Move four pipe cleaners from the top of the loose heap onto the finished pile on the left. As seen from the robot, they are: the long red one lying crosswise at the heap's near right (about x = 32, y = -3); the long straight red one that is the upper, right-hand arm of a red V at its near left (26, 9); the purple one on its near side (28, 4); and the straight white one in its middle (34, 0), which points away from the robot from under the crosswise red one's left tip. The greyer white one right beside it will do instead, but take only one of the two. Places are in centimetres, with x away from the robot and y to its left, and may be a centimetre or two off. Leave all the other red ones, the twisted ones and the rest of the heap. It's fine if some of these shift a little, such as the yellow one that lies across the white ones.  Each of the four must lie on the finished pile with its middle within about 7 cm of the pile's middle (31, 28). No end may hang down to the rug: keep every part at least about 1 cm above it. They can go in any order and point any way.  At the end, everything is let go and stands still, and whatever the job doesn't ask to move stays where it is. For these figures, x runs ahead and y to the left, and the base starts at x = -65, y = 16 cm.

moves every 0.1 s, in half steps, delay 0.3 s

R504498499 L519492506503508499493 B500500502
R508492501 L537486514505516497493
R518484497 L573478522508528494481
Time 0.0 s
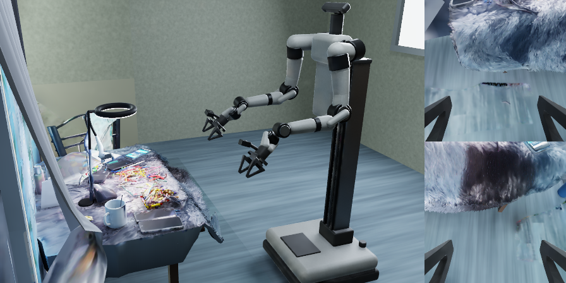C520 R493683774427567488466480592089e607627802 L534681645433567467473521594088e646627687

R530484497 L600476529511538493485
R541486497 L620470527509544490476
R546486496 L626472533511546487483
R546484494e546516496 L625470541511548487474
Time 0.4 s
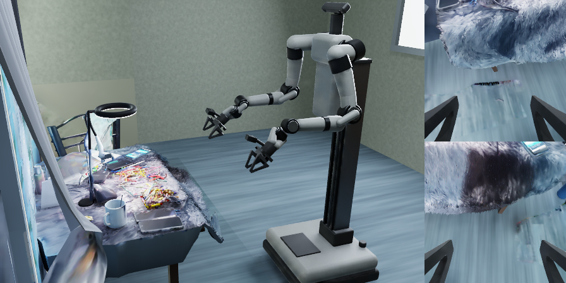C520 R495680773426566488466480592089e609628802 L545675649429568483491515598066e659625682

R546484494e547516492 L625470543511548487483
R542486495 L612476543511542487480
R535484497 L600482543511538487488
R525486502 L569490533509528490489
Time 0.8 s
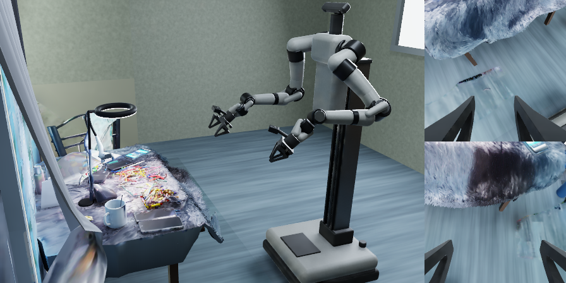C520 R504677771426567488466480592089e616631804 L569666655433573512525508597031e682617674

R518492502 L548496522504516493500
R511498506e513504492 L520498515503508497500
R507498504e509504490 L506498506
R504498501
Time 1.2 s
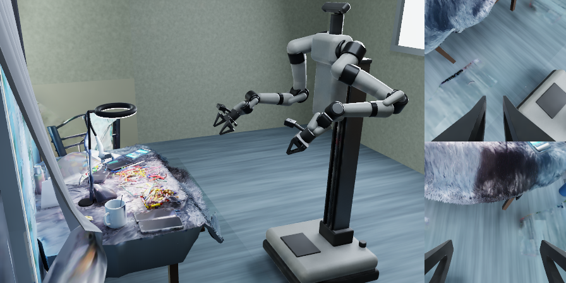C520 R509674770427567487466481592089e621632803 L584663660441576528543500590015e695610673

R501498503
R501496504
R501498504
hold
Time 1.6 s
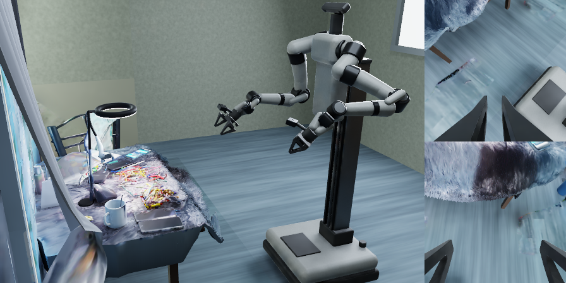C520 R509674770427567488466480592089e622632803 L585662661442576529544500590015e696609674

hold
hold
B505498500
B510497500
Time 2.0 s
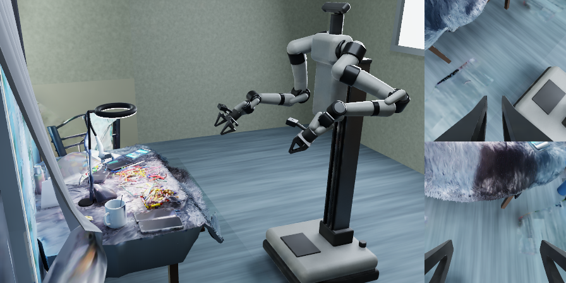C520 R510674770427567488466480592089e622633802 L585662661442576529545500589015e695609674

B514495500
B517494500
B518493500
B518493500
B518492500
B518492500
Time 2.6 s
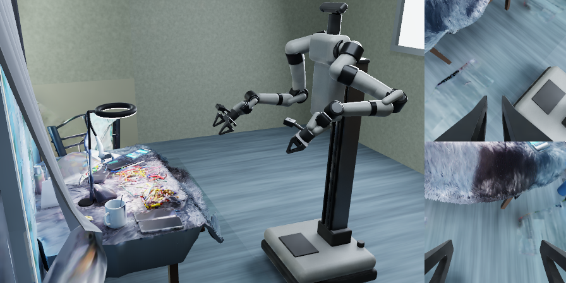C520 R506674770427567488466480592089e619633802 L581662661442576529545500589015e692609674

B518493500
B518493499
B518493500
B518493500
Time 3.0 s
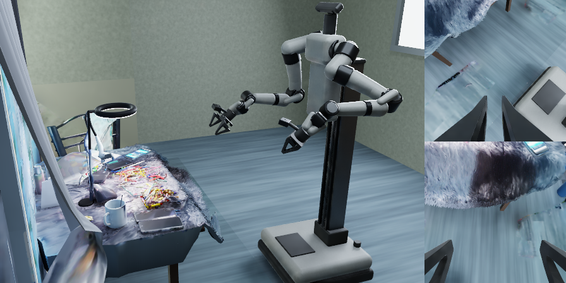C520 R501674770427567488466480592089e614633803 L576662661442576529545500589015e687609674

B518493500
B518493500
B518493500
B518492500
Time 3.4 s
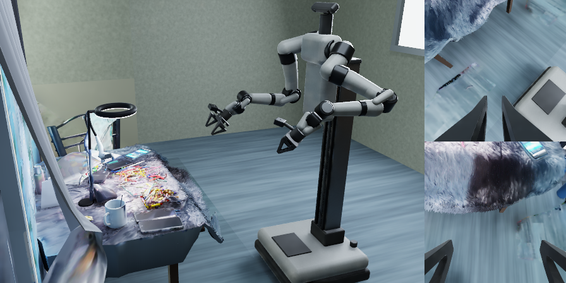C520 R496674770427567488466480592089e609633803 L571662661442576529545500589015e682609674

B518492500
B518492500
B518493500
B518493500
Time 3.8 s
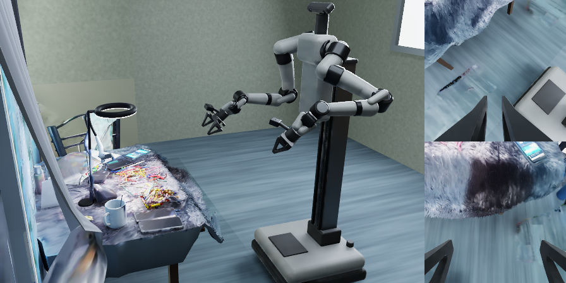C520 R491674770427567488466480592089e604633803 L566662662442576529545500589015e678609674

B518493500
B518493500
B518493500
B518493500
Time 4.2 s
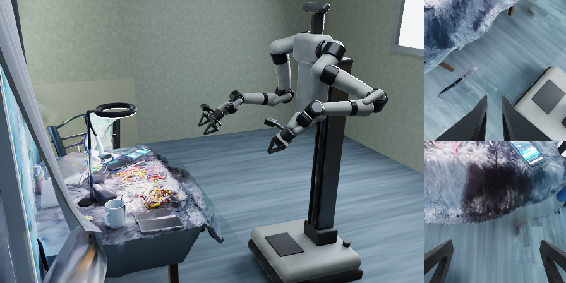C520 R486674771427567488466480592089e599633803 L561662662442576529545500589015e673609675

B518493500
B518493500
B518493500
B518493500
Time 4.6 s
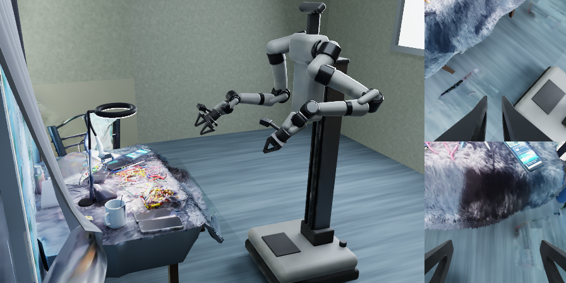C520 R481674771427567488466480592089e594633803 L557662662442576529545500589015e668609675

B517493500
B517492500
B518492500
B518492500
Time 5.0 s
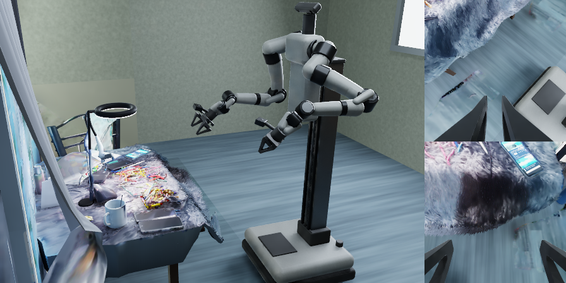C520 R476674771427567488466480592089e589633803 L552662662442576529545500589015e663609675

B518493500
B518493500
B518493500
B518493500
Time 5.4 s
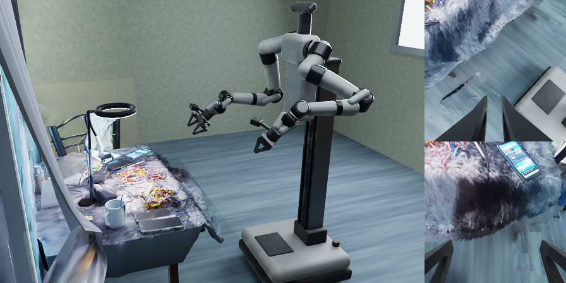C520 R472674771427567488466480592089e585633804 L547662662442576529545500589015e658609675

B518493500
B518493500
B518493500
B518493500
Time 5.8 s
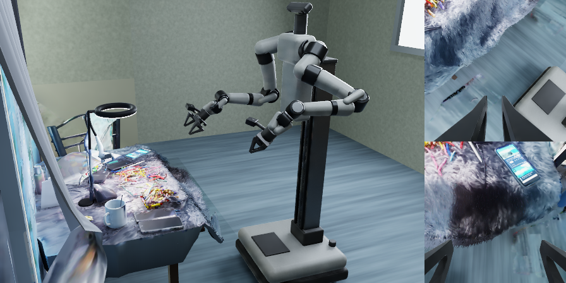C520 R467674771427567488466480592089e580633804 L542662663442576529545500589015e653609675

B518493500
B518493500
B518493500
B518492500
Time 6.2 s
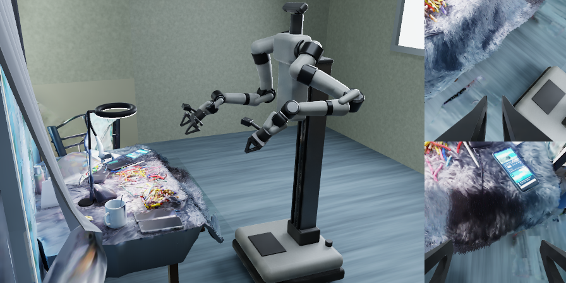C520 R462674772427567488466480592089e575633804 L537662663442576529545500589015e648609675

B518492500
B518492500
B518493500
B518493500
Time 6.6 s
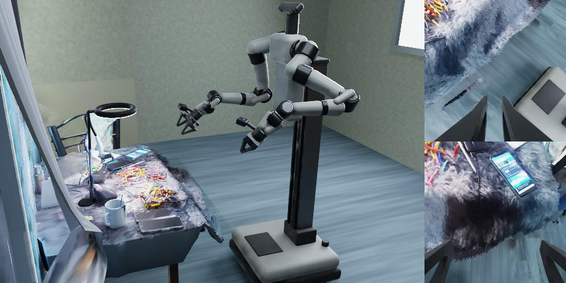C520 R457674772427567488466480592089e570633804 L532662663442576529545500589015e643609676

B518493500
B518493500
B518493500
B518493500
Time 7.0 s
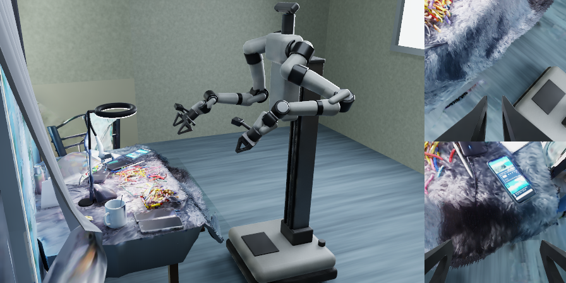C520 R451674772427567488466480592089e564633804 L527662663442576529545500589015e638609676

B518493500
B518493500
B518493500
B518493500
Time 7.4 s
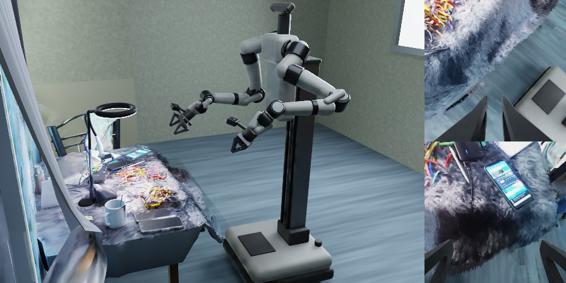C520 R447674772427567488466480592089e560633805 L522662663442576529545500589015e633609676

B518493500
B518492500
B518492500
B518492500
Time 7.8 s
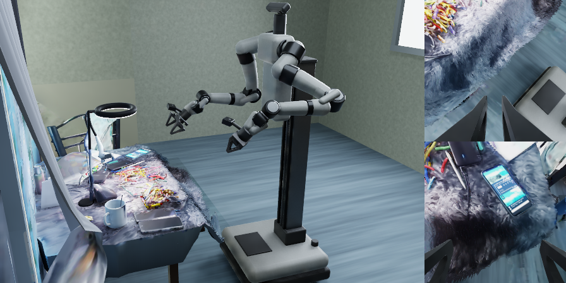C520 R442674772427567488466480592089e555633805 L517662663442576529545500589015e629609676

B518493500
B517493500
B517493500
B517493500
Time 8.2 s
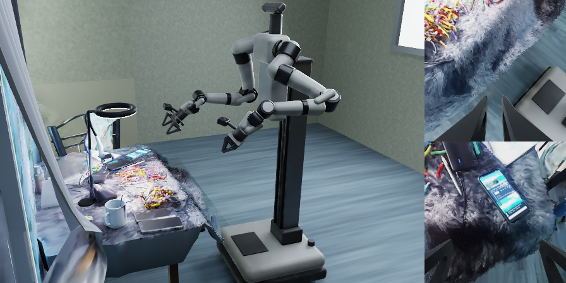C520 R437674773427567488466480592089e550633805 L512662664442576529545500589015e624609676

B518493501
B518493500
B518493500
B518493500
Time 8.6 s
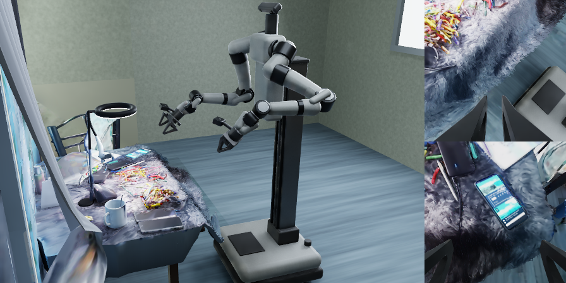C520 R433674773427567488466480592089e545633805 L508662664442576529545500589015e619609677

B518493500
B518493500
B518492500
B518492500
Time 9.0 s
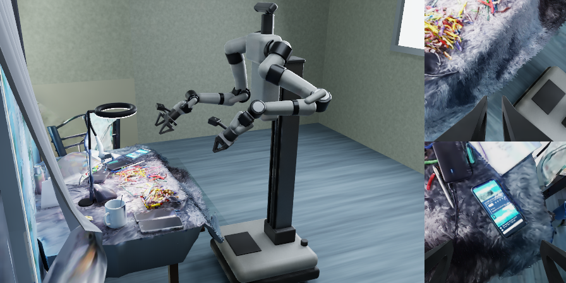C520 R428674773427567488466480592089e541633805 L503662664442576529545500589015e614609677

B518492500
B518493500
B518493500
B518493500
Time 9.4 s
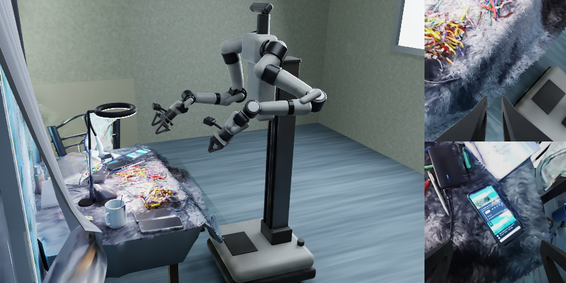C520 R423674773427567488466480592089e536633806 L498662664442576529545500589015e609609677

B518493500
B518493500
B518493500
B518493500
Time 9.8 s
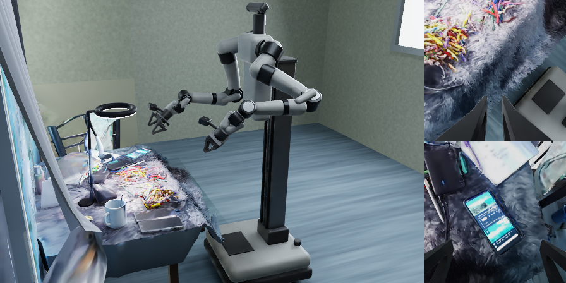C520 R418674773427567488466480592089e531633806 L493662664442576529545500589015e604609677

B518493500
B518493500
B518493500
B518493500
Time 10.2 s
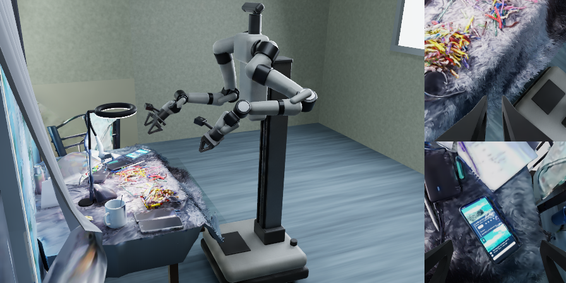C520 R413674773427567488466480592089e526633806 L488662665442576529545500589015e599609677

B518492500
B518492500
B518492500
B518493500
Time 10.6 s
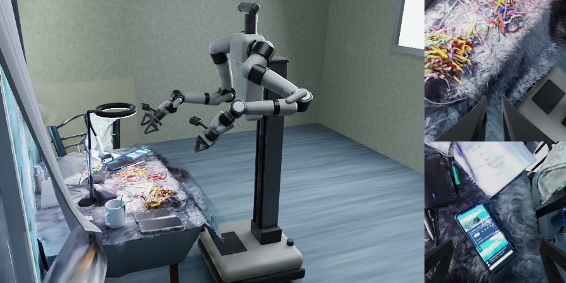C520 R408674774427567488466480592089e521633806 L483662665442576529545500589015e594609677

B518493500
B518493500
B518493500
B518493500
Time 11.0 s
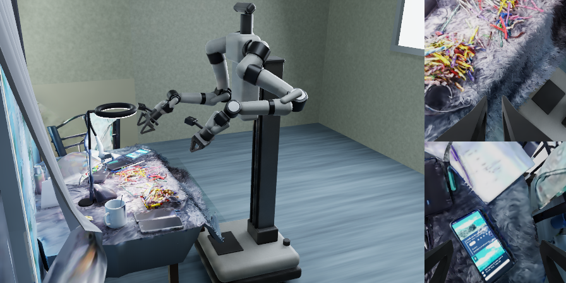C520 R403674774427567488466480592089e516633806 L478662665442576529545500589015e589609678

B518493500
B518493500
B518493500
B518493500
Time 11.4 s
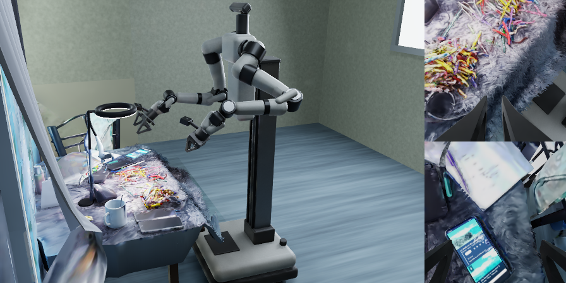C520 R398674774427567488466480592089e511633807 L473662665442576529545500589015e585609678

B518493500
B518492500
B518492500
B518492500
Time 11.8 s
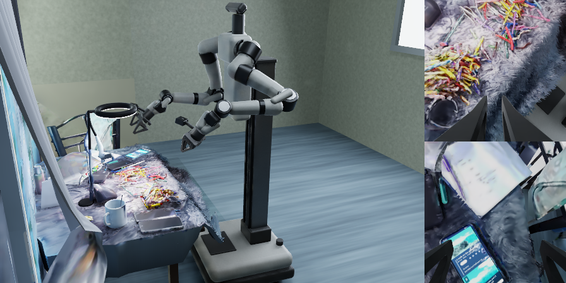C520 R393674774427567488466480592089e506633807 L469662665442576529545500589015e580609678

B518493500
B518493500
B517493500
B517493500
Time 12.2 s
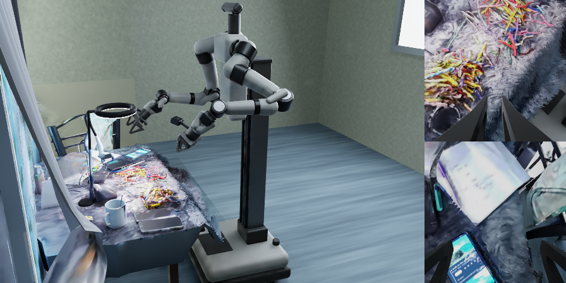C520 R388674775427567488466480592089e501633807 L464662666442576529545500589015e575609678

B517493500
B518493500
B518493500
B518493500
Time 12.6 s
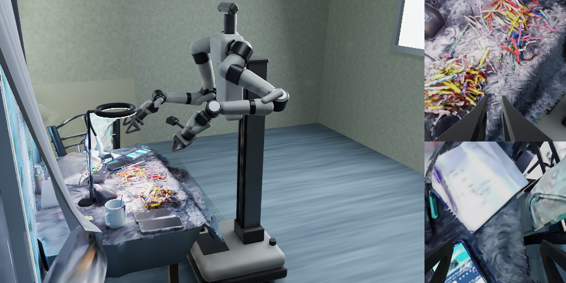C520 R384674775427567488466480592089e496633807 L459662666442576529545500589015e570609679

B518493500
B518493500
B518493500
B513494500
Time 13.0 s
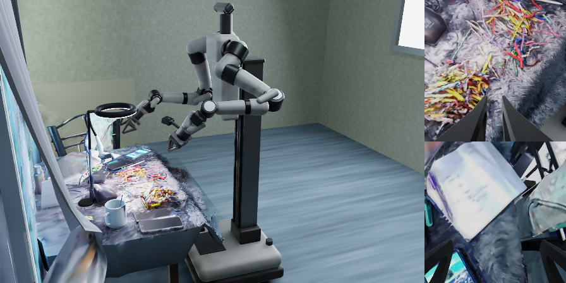C520 R379674775427567488466480592089e492633807 L454662666442576529545500589015e565609679

B509496500
B505498500
hold
hold
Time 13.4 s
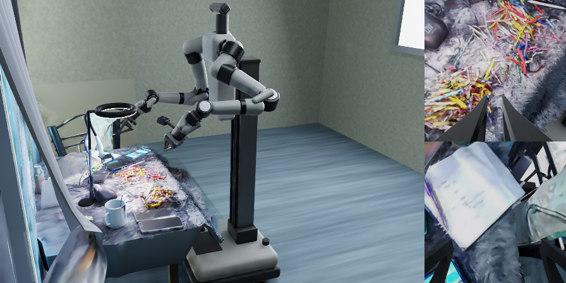C520 R375674775427567488466480592089e488633807 L450662666442576529545500589015e561609679

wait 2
L489514515499504497500
L479530531497508495500
L459548554491514489500
L444558560486520485500
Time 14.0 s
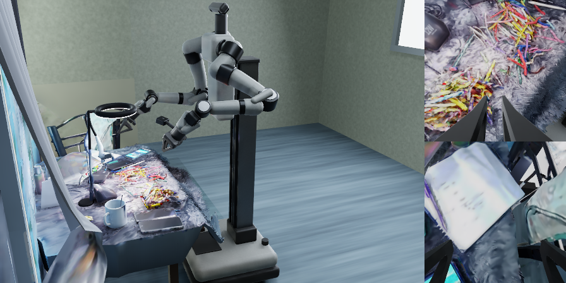C520 R374674775427567488466480592089e487633807 L449663668443576531546499589015e558609677

L429550573481528481504
L417540565472530478500
L406530574466536476500e332504490
L397526588466540476500e317506517
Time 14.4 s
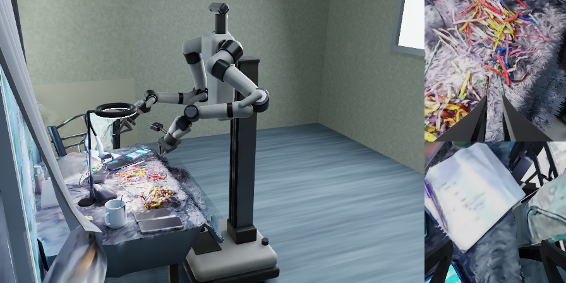C520 R374674774427567487466480592089e487633807 L442678685459584535559495581015e543608670

L392522590466538480500
L395520587468536483500
L416536575471528486500
L433546568476522490500
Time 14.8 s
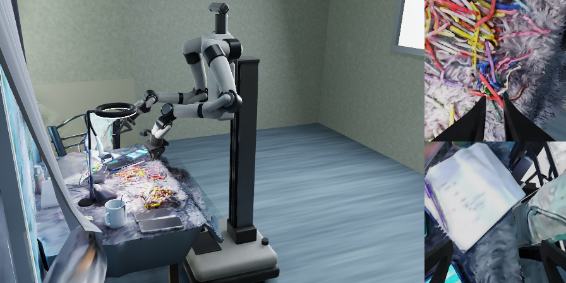C520 R374674774427567487466480592089e487633807 L428689703486597521578497563017e513608672

L459542547485514493500
L477534530493508496500
L488516511
L497504503
